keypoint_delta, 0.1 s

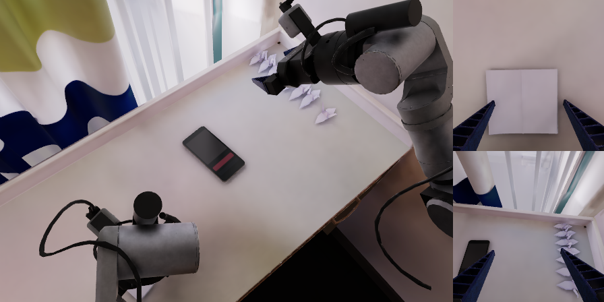R 97 525 510, -57 60 56, 69 -2 72, 103. L -170 696 146, -28 94 19, 60 2 80, 103. Camera 713, 0 87 50, 100 0 0

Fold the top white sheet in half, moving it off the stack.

L500502500500501499500501499
